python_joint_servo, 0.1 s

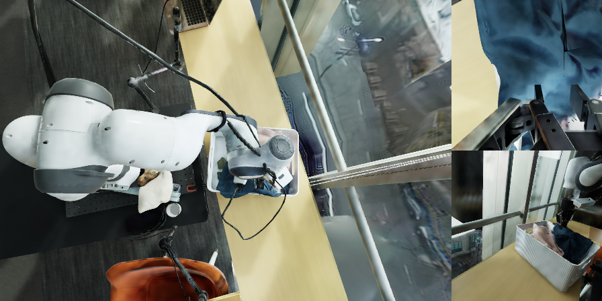R joints -12 19 3 -116 -11 132 15, 578 -115 197, -5 -11 -99, 28 95 -12, 35. Camera 439 -178 1075, 3 20 -98, 99 -14 0
arm.servo_j([-0.202, 0.326, 0.044, -2.016, -0.188, 2.308, 0.259])
arm.gripper.move(0.035)

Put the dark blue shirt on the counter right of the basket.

arm.servo_j([-0.201, 0.376, 0.041, -2.056, -0.198, 2.421, 0.267])
